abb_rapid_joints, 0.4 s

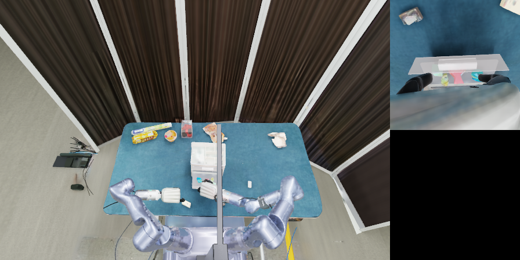R joints 47 -85 12 -119 -62 39 -114, 292 -18 149, 39 -4 -92, 12 99 1, 70, tips -5 83 128, -13 140 140, -22 85 85, -38 77 76, -54 79 68. L joints -50 -87 33 -60 119 93 14, 243 161 107, 10 -27 -96, -13 -96 26, 47, tips -5 88 121, 8 127 142, 19 82 84, 31 76 70, 49 80 63. Camera -117 45 1411, 54 1 -84, 0 -100 -1
T_ROB_R: MoveAbsJ [46.8,-84.7,11.7,-118.8,-61.6,39.0,-113.8], vmax, fine, tool0;
T_ROB_R: g_MoveTo 70.3;
T_ROB_R: Set_thumb [-5.1,83.1,128.3];
T_ROB_R: Set_index [-13.5,139.8,139.9];
T_ROB_R: Set_middle [-22.3,84.5,85.3];
T_ROB_R: Set_ring [-37.8,77.3,76.2];
T_ROB_R: Set_little [-54.3,79.0,67.9];
T_ROB_L: MoveAbsJ [-50.0,-86.7,32.6,-60.2,118.7,92.6,14.0], vmax, fine, tool0;
T_ROB_L: g_MoveTo 46.7;
T_ROB_L: Set_thumb [-5.4,88.4,120.5];
T_ROB_L: Set_index [7.9,126.8,142.4];
T_ROB_L: Set_middle [18.6,81.7,83.7];
T_ROB_L: Set_ring [31.5,76.0,69.7];
T_ROB_L: Set_little [48.9,80.2,62.9];

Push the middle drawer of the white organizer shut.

T_ROB_R: MoveAbsJ [45.0,-87.6,10.0,-114.1,-69.9,36.9,-110.5], vmax, fine, tool0;
T_ROB_R: g_MoveTo 87.8;
T_ROB_R: Set_thumb [-5.6,79.4,131.6];
T_ROB_R: Set_index [-12.8,144.5,139.6];
T_ROB_R: Set_little [-54.3,79.0,67.8];
T_ROB_L: g_MoveTo 51.0;
T_ROB_L: Set_thumb [-5.5,88.9,119.7];
T_ROB_L: Set_index [8.0,126.1,142.2];
